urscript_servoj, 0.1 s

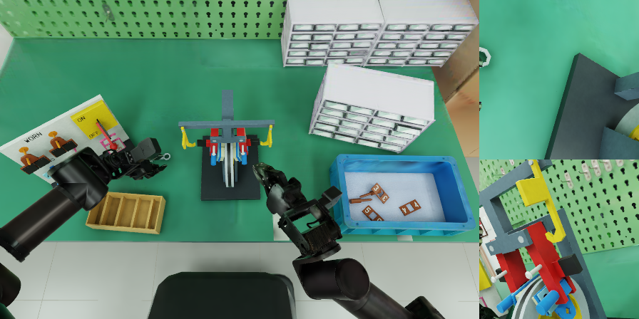R joints 0 -42 35 -144 -138 -34 -26, 438 -61 306, 80 56 -20, -37 19 -91, 0. L joints -50 56 -72 -88 32 27 -27, 550 253 83, 44 -43 -79, -86 -44 -24, 28. Camera 138 -19 990, 43 1 -90, 2 -100 0
servoj([-0.0046, -0.7304, 0.6106, -2.5050, -2.4129, -0.5870, -0.4489]) # right
rq_move(255) # right
servoj([-0.8746, 0.9795, -1.2611, -1.5317, 0.5631, 0.4703, -0.4763]) # left
rq_move(188) # left

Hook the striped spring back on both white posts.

servoj([0.2017, -0.9190, 0.4009, -2.5138, -2.5292, -0.4836, -0.3065]) # right
servoj([-0.9763, 0.9373, -1.3561, -1.4419, 0.3277, 0.4215, -0.6458]) # left
